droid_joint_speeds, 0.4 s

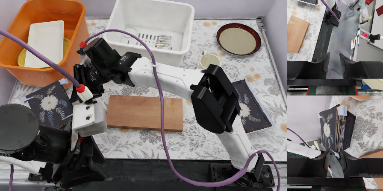R joints 59 128 108 -20 -28 48, 211 245 156, -5 82 -58, 40 -51 -76, 32. L joints -101 48 80 -67 -7 -32, -39 101 337, -2 -81 -58, -91 -23 35, 35. Camera -118 8 775, 48 2 -88, 3 -100 -1

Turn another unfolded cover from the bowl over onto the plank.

[-0.26, -0.61, -0.76, -0.14, 0.05, -0.48, 0.65, 0.50, 0.16, -0.70, 1.04, 0.03, -0.49, 0.61]
